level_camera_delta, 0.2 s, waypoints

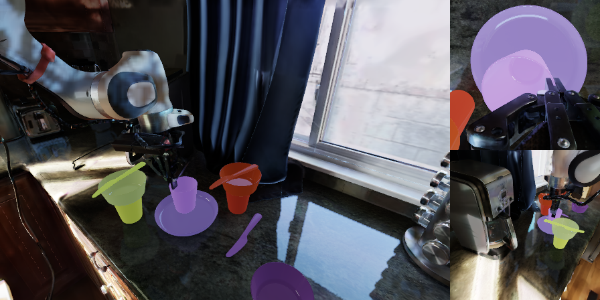R -147 380 508, 12 99 -6, -92 13 38, 3. Camera 487, 0 47 88, 100 0 0

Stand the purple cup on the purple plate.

R503500504500500500497
